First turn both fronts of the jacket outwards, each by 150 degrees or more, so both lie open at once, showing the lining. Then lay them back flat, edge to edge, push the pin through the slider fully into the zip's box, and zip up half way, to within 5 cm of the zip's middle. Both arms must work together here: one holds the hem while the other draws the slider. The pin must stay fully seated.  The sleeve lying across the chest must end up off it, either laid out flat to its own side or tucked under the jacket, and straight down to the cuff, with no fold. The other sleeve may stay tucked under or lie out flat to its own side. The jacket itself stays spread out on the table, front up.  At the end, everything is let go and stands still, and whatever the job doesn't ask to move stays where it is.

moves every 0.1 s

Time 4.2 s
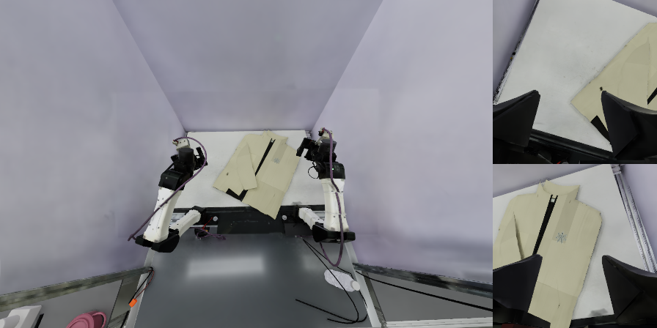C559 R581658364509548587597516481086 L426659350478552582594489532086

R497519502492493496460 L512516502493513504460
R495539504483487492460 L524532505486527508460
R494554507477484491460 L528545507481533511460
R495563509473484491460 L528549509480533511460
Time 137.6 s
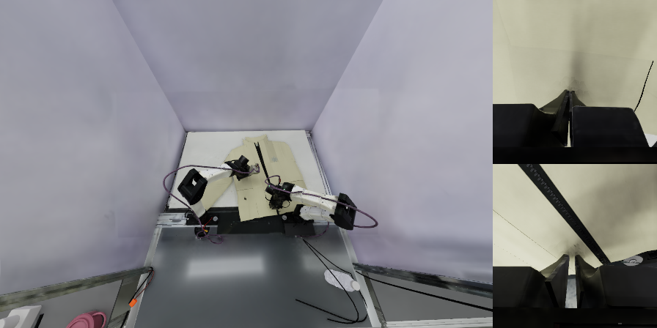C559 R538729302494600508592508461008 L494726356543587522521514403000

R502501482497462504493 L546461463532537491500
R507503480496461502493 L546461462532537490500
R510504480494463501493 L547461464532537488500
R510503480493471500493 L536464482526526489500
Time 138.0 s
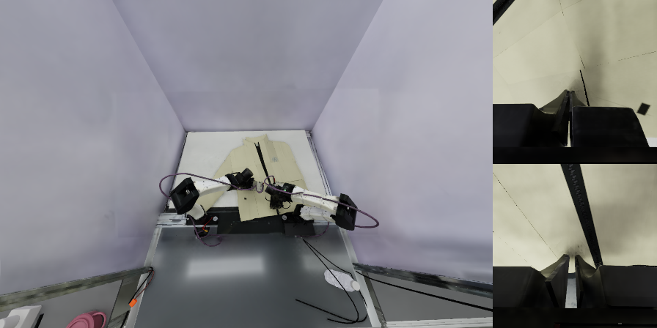C559 R538729303490599511599511488007 L503723338555581520485533407000

R509503480491479500493 L526467499519515490500
R508503480490485499493 L519469512514506491500
R508502480490489499493 L514472513511502492500
R507502480490491499493 L512474512509501492500
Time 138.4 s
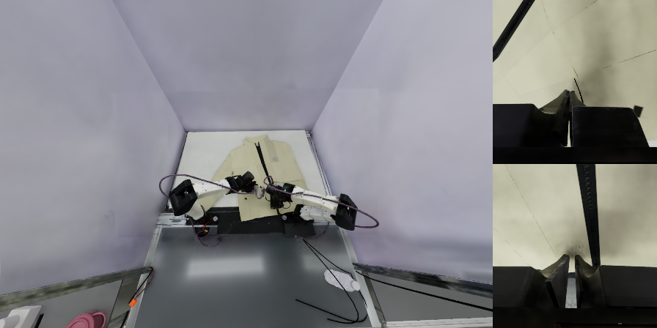C559 R539729303490599511599511496007 L506722337558578521478540411000

R507502480490492499493 L512474511509501492500
R507502480490492499493 L511476509507501493500
R507502480490492499493 L508481507505501494500
R507502480490492499493 L506488504503500497500
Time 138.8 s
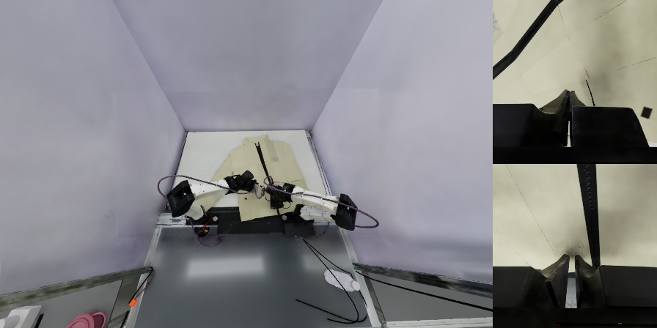C559 R539729303490599511599511497007 L508717339563574525479547414000

R507502480490492499493 L504493503
R507502480490492499493 L503496502
R507502480490492499493 L502497501
R507503480490493499493 L502499500
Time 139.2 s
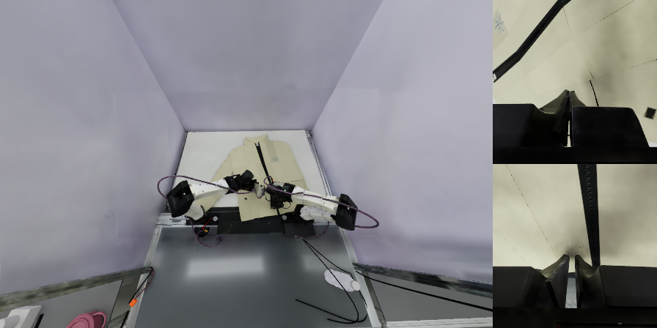C559 R539729303489599511599511497007 L509716340563573526479548415000

R507503480490493499493 L502499499
R507503480490493499493 L502499499
R507503480489493499493
R507503480489493498493
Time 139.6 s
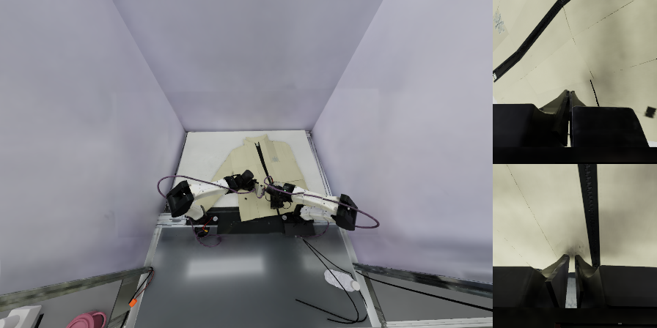C559 R539729303489599511599511497007 L509716340563573526479548415000

R507503480489493498493
R507503480489493499493
R504503484490492500493 L491501501499502499500
R501504487491492501493 L481502501499505499500
R500506489490492500493 L470502502499505499500
R498506491491492500493 L461504503499505500500
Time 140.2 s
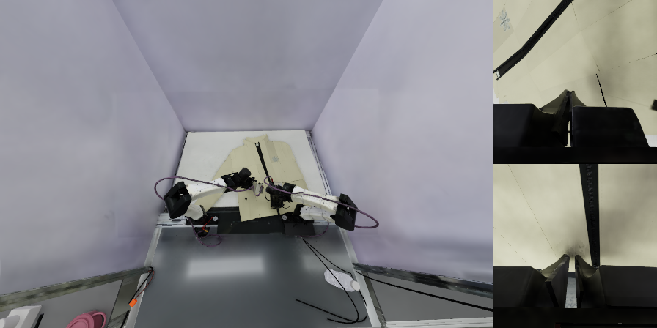C559 R539730303490599510599510498007 L505713342565571527481549415000

R497507494491493501493 L454513500497501504500
R495505496493493502493 L452522497493497507500
R494504497493494503493 L452530493485485511500
R493504499495494503494 L452533491478473513500
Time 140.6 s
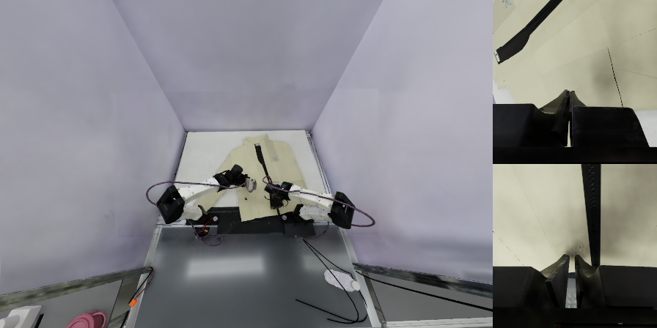C559 R539732303492599506600508500007 L495713346563572530488547412000

R493503500495495503494 L460531489473466514500
R493504501496496503494 L467526492472462515500
R493503501497496503494 L474522495473461515500
R493503501498496504494 L475522493473461515500
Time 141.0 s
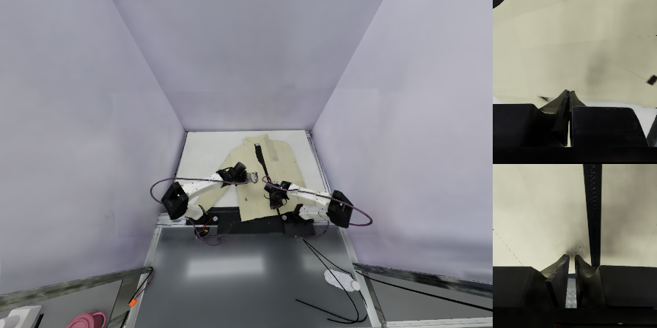C559 R539732303493600503600507500007 L492715347548582531515527405000

R493503501498497504494 L473523489472462516500
R494503501498497504494 L473521488472462516500
R494503501498497503528 L473519489472462516500
R494504501498497503527 L473519489472462516500
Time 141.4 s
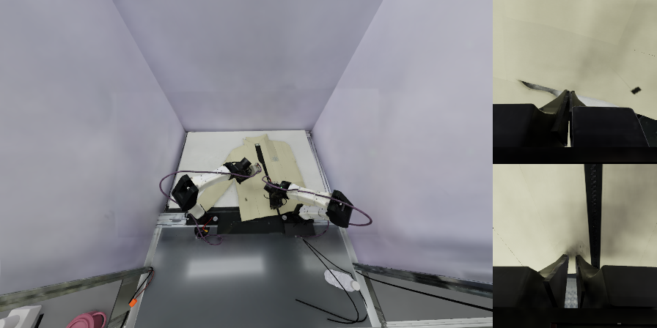C559 R540733302493600501600507501020 L491717348532591525546508411000

R494503501499497503524 L475518491474464515500
R492503507502498504500 L479517493475466515500
R492503508503499504500 L484518497481474512500
R491504509503499504500 L488518500486482509500
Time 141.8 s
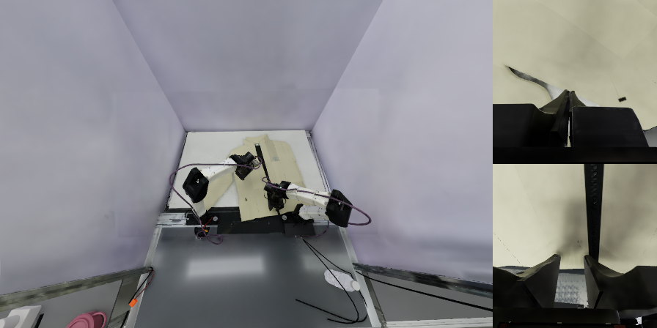C559 R540733300494600497600506503033 L491719352521596517569498428000

R490503510504500504500 L487521495490491508500
R491504510504500504500 L487521493493497507500
R490503510504500504500 L487518491494500507500
R490503510504501504500 L487515491495500507500
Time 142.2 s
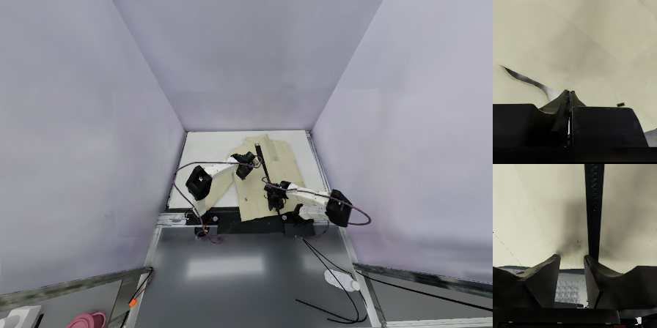C559 R540733300494600497600506503033 L491722353518597515573497432000

R490503510504501504500 L487514491495500506500
R490503510504501505500 L487513491495500506500
R490503510504500505500 L487513491495500506500
R490503510504500504500 L487513490495500506500
R491503510504501504500 L487512491495500506500
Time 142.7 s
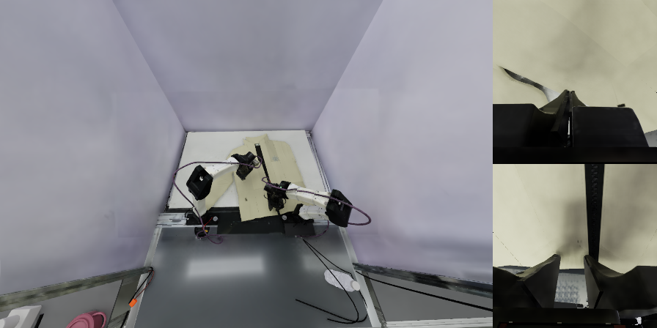C559 R540733300494600497600506503033 L491723353518597514573497432000

R490503510504501504500 L487510491495500505500
R490503510504501504500 L488507492496500505500
R490503510504501504500 L491504494497500503500
R490503510504501504500 L495502498
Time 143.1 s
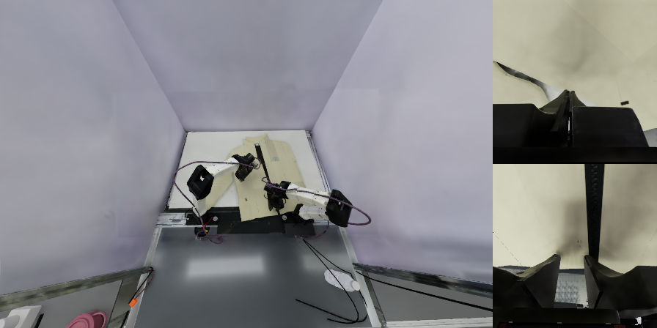C559 R540733300494600497600506503033 L488725350514599510573497432000

R490503511504501504500 L498501500
R490503510504501504500
R490503510504501504500
R490503511504501505500
R490503511504501504500
R495496507502501502500 L503505503502501499500
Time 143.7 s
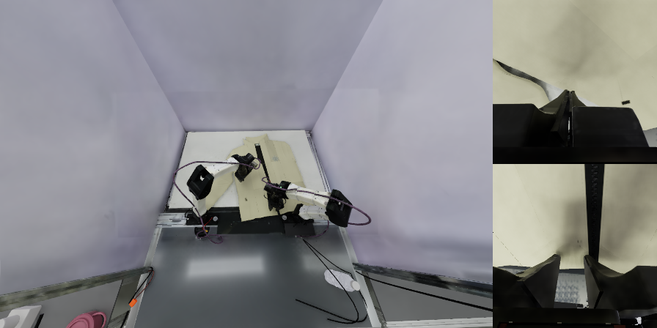C559 R540733300494600497600506503033 L488725350513599510574497432000

R500488504501500500500 L506510506503501498500
R499481504 L506515506503501498500
R494475508503501502500 L506517506503501498500
R488470513505500505500 L505516505503501498500
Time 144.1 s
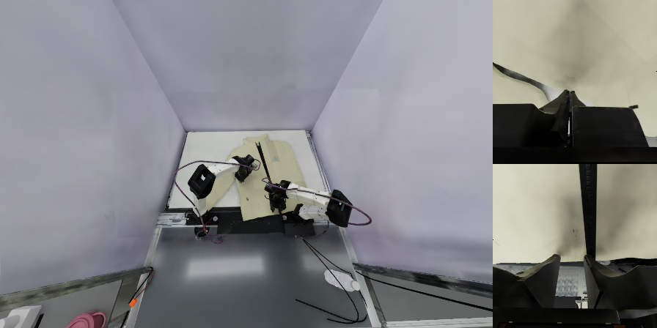C559 R544730297500600492600500503033 L488730350513599509574497432000

R484468515506499508500 L504515505503501498500
R485470522508496509500 L504512505503501498500
R487472527509493510500 L504511505502501498500
R494476539511490510500 L504509505
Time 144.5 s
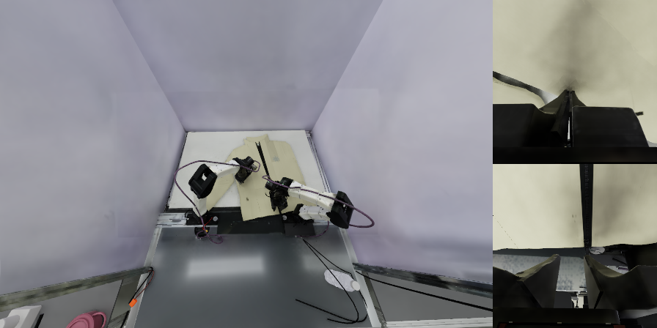C559 R545723298500600492600500507033 L487733350513599509573497432000

R500480550514487509500 L504509504
R498485546514489509500 L504510504
R501487550515489508500 L503510504
R503489554516490507500 L503511504
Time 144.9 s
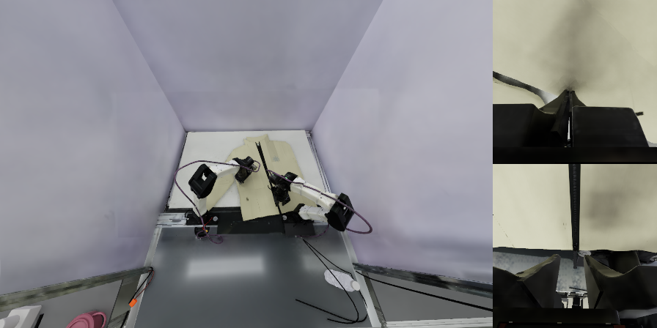C559 R549720306498600494599503515033 L487733350513599509573497432000

R505489560516492507500 L503512503501501499500
R508490565517493506500 L503512503
R509491567518493506500 L502513503
R509491568519493505500 L502513503
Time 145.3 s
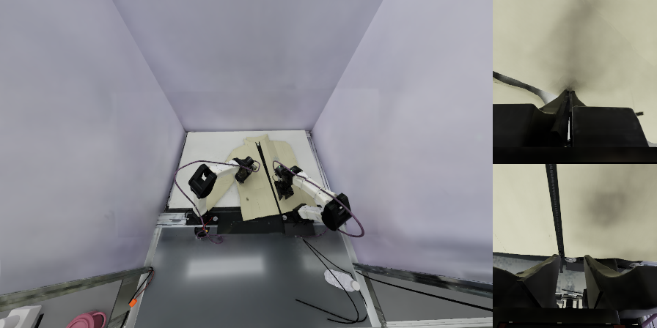C559 R556720315497600496598503518033 L487733350513599510573497432000

R511491571520494505500 L502513503
R512490574521494504500 L502513502
R513490574521495504500 L502513502
R515490575521495503500 L502513503
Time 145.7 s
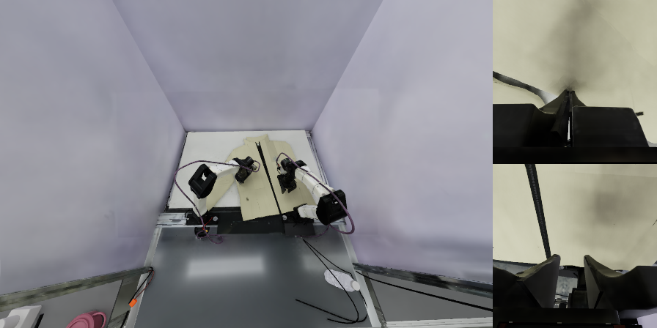C559 R561719326496600499598504520033 L487733350513599510573497432000

R517490577522496502500 L502513502
R517490576522496502500 L502513503
R518492578522497501500 L502513503
R519493579522497500500 L502513502
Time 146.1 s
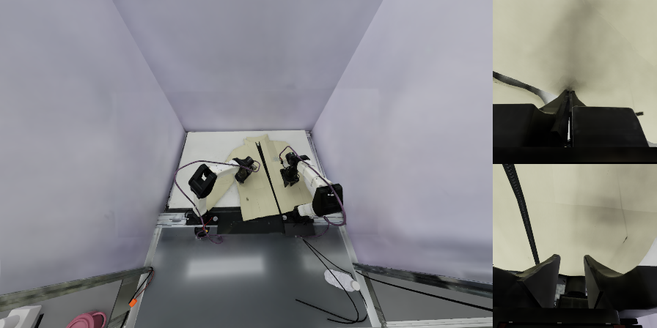C559 R567719338495600503597504522033 L487733350513599510573497432000

R518493577522498500500 L502513502
R518496579522498499467 L502513502
R517498580522497498467 L502513502
R516498577521498498478 L502513503
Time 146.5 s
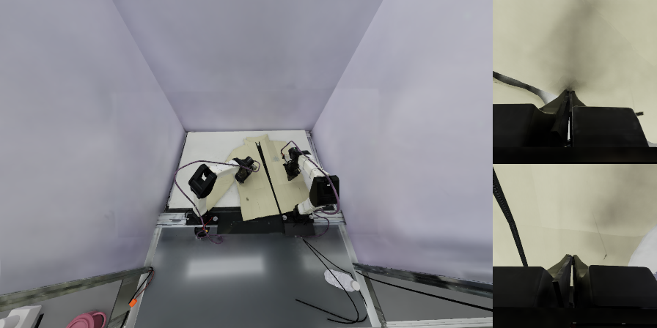C559 R571722350495600507597503525000 L487733350513599510573497432000

R516501579520498498500 L502513502
R517502580520498497500 L502513502
R514498570520498497500 L502513503
R513497564520499497500 L502513503
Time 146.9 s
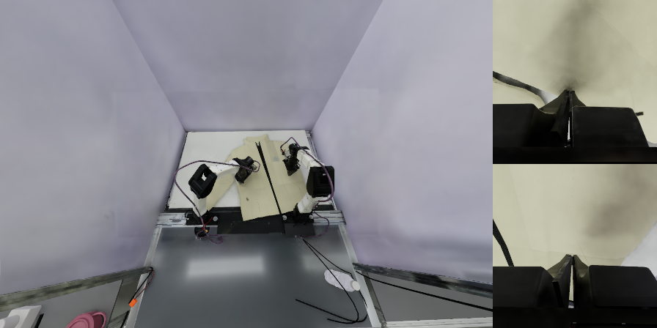C559 R574726360495600509596502528000 L487733350513599510573497432000

R514497565519499497500 L502513503
R517501574520499497500 L502513502
R517501569519499497500 L502513502
R515503564518500497500 L502513502
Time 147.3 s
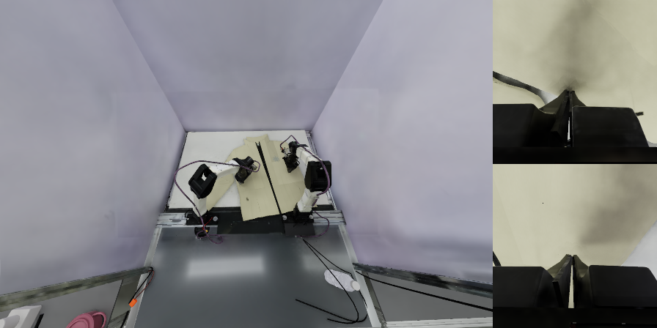C559 R576730368496599510595501530000 L487733350513599510573497432000

R514501560518501498500 L502513502
R512497557518501498500 L502513502
R512500553518502498500 L502513503
R510501548518503498500 L502513503
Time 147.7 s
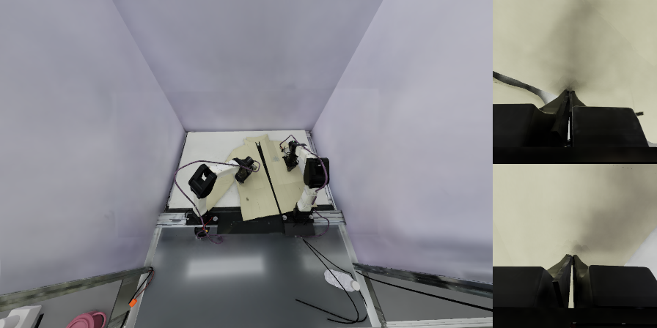C559 R577733373496599511595501530000 L487733350513599510573497432000

R509503546518503498500 L502513502
R509505544517503498500 L502513502
R509504540516503498500 L502513502
R509504535515503499500 L502513503
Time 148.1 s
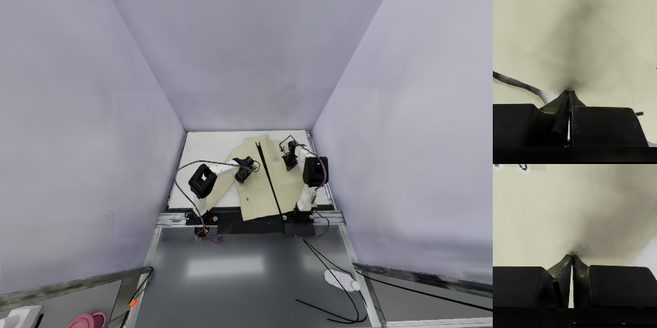C559 R577736376496599513595500530000 L487733350513599510573497432000

R509504531513502499500 L502513503
R508504529512502499500 L502513502
R508504528511502499500 L502513502
R508504527511502499500 L502513503
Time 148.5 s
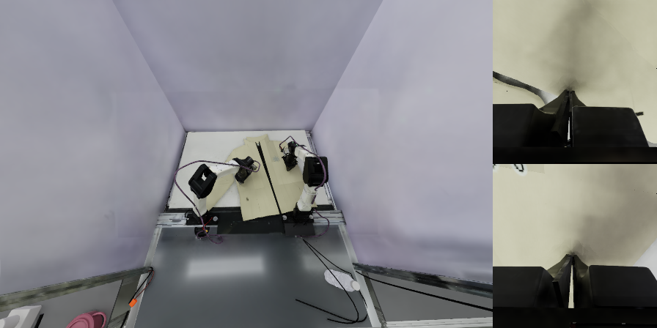C559 R577737376496599513595500530000 L487733350513599510573497432000

R508504527511502499500 L502513502
R508504527511502499500 L502513502
R508504527511502499500 L502513502
R508504527511502499500 L502513502
R507504527511502499500 L502513503
R507504527511502498500 L502513503
R507504527511502498500 L502513502
R507504527511502499500 L502513502
R501503520511503499500 L500510502501501500500
R495501514510504499500 L498505501500501501500
R493500513509503499500 L498502505502502501500
R493499513507503499500 L498500509503503501500
R494499517507502500500 L498499515504503500500
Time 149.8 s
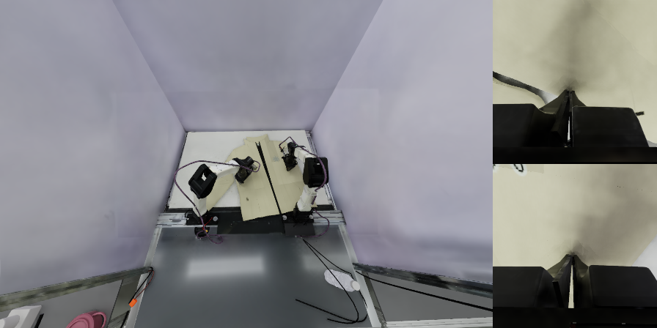C559 R577737376498599516595497530000 L487733350513599510573497431000

R494499521508502501500 L499498521505503500500
R494499526509502502500 L499498528506502499500
R494499530510502502500 L503497533507502497500
R494499535511502502500 L507495538509502495500
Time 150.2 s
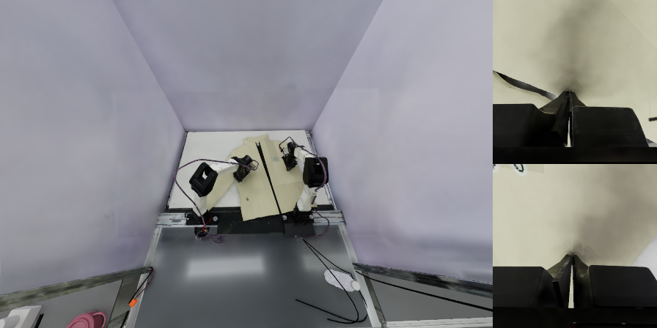C559 R577737376499599515595497530000 L484735355511599510572499431000

R494499539512502502500 L509494541510502494500
R494498542513502502500 L509494542511502494500
R493498544515502502500 L510493544512502493500
R493497543515502502500 L512494539511502494500
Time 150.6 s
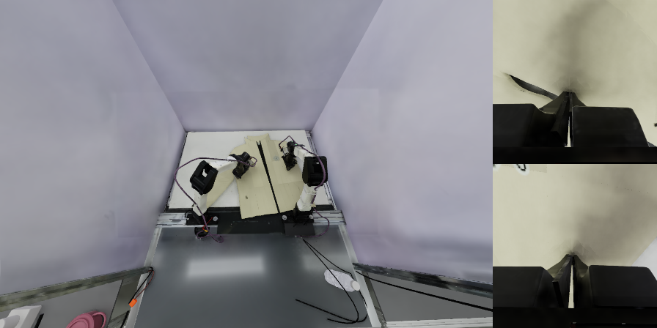C559 R577737377499599514596497529000 L482736362512598513572501431000

R493496543516502502500 L513494537511501494500
R493495544516502502500 L513495535510501494500
R493495545517502502500 L511496531509501495500
R493494545517502502500 L509497529509501495500
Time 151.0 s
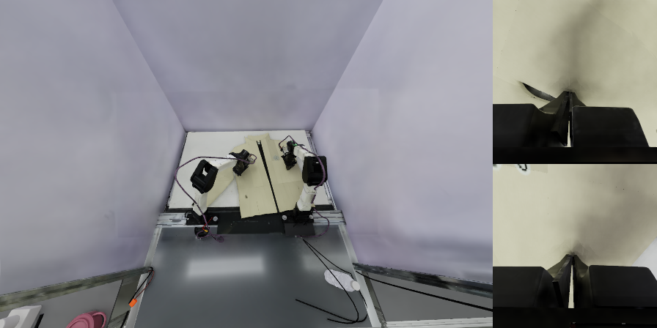C559 R577737378499599515596497529000 L483735367514597517572502431000

R494494545517502502500 L508497527508500496500
R494494545517502502500 L508498526507500496500
R493494546517501502500 L508498527507500496500
R493494546517501502500 L507499527507499496500
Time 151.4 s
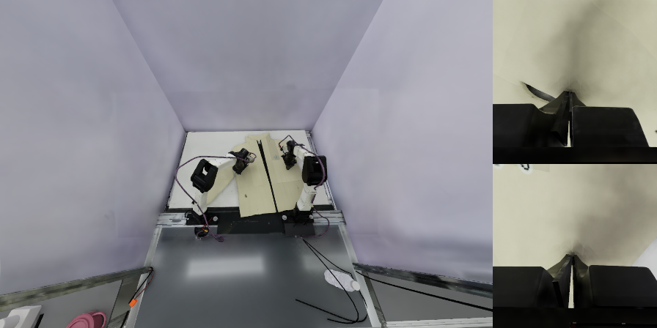C559 R577737379499599515596497529000 L483735370515597519572502431000

R494494545517501502500 L507499524507499497500
R494494543516502502500 L508499521506500497500
R494494542516502502500 L508499519506500497500
R494493541516502502500 L508499518506500497500
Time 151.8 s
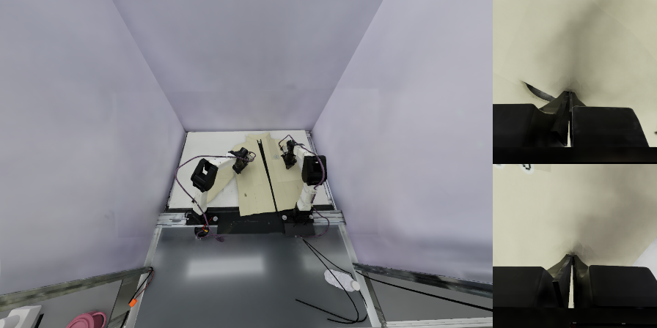C559 R577737380499599516596497529000 L482735371516597520573502431000

R494493540516501502500 L508499517506500497500
R500500500500500500500 L500500500500500500500
hold
hold
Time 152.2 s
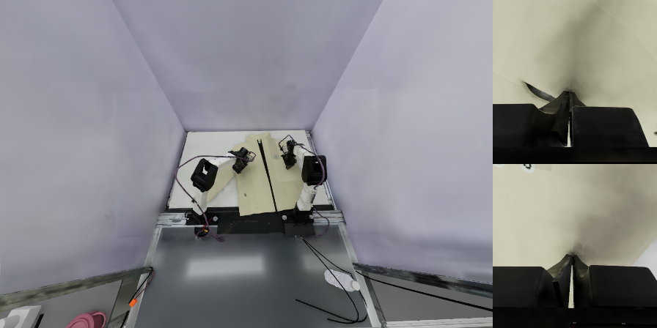C559 R577737379499599515596497529000 L482735372516597520573502432000

R500500504
R499500505
R499500505
R500500505
R500500505
R500500505
R499500505
R499500505
R500500505
R500500505
R500500504
R500500504
R500500504
R500500504
R500500504
R500500504
R500500503
R500500503
R500500503
R500501507503500500500 L501501503501500500500
R501503510504501499500 L502503505502500499500
R501503513506501498500 L502504509503500499500
R501503515509501497500 L502505512505500498500
R499503516509501497500 L501505517506500498500
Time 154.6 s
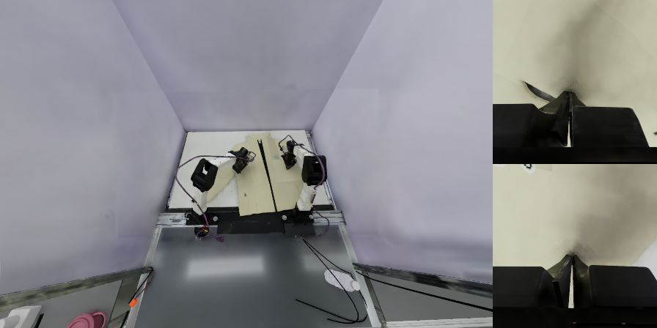C559 R577737379499599516596496529000 L482735372516597520573503432000

R498502518509501498500 L501505522507501498500
R497502522509501499500 L500504528508501497500
R498502523509501500500 L500504532508501497500
R498501524508501500500 L500503535509500497500
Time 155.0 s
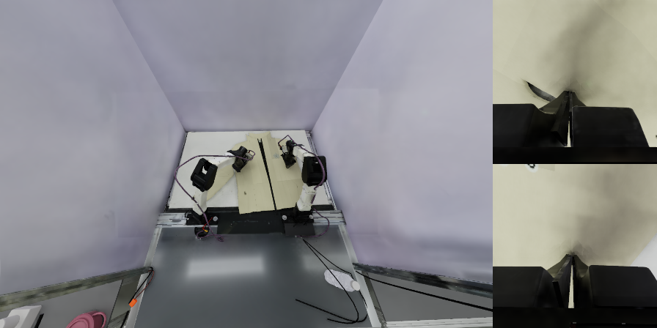C559 R577737382501598522595493529000 L482735376518595524573504432000

R498500525508501500500 L500502535508500498500
R498500521506501500500 L500503529507500498500
R497501521505501500500 L500503527507501499500
R497500519505501500500 L501504524506501499500
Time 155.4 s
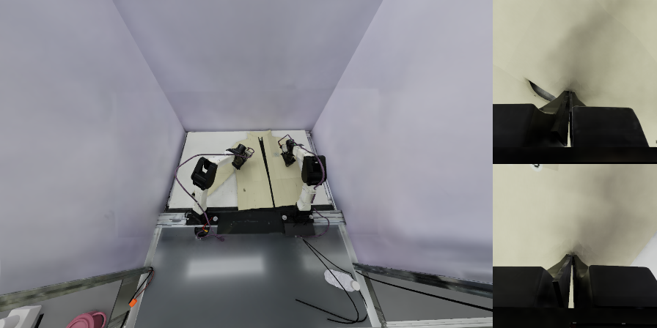C559 R577737386501597525595491529000 L482735382520594528573505432000

R497500519505501500500 L501504524506501499500
R498501517504501500500 L501505523505500499500
R499500515503502500500 L499506521505499500500
R499500515503502500500 L499507521504499500500
